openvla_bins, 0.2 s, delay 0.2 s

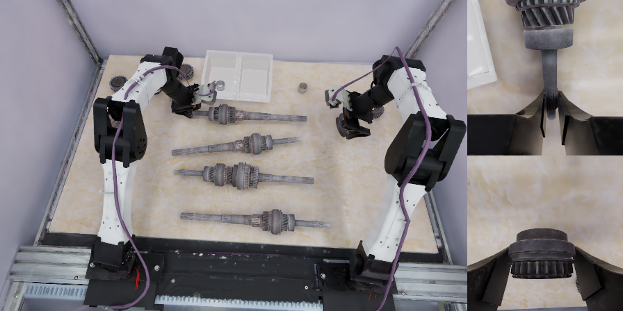R 357 -98 909, -44 37 82, 4 -90 43, 84. L -145 -148 992, 48 37 79, -11 92 -37, 17. Camera 840, 0 -46 -89

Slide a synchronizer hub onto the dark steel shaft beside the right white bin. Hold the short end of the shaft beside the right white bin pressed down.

115 124 132 133 107 136 182 128 131 133 127 132 127 0
